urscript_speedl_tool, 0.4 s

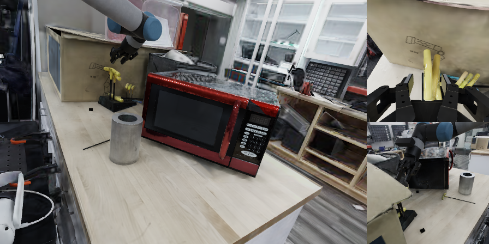R -296 176 1091, -53 71 47, 67 0 74, 47. Camera 439, 7 37 93, 98 -19 0

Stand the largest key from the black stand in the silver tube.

speedl(in_tool([0.002, 0.002, 0.121, 0.05, 0.00, -0.04]), a=5)
rq_move(114)
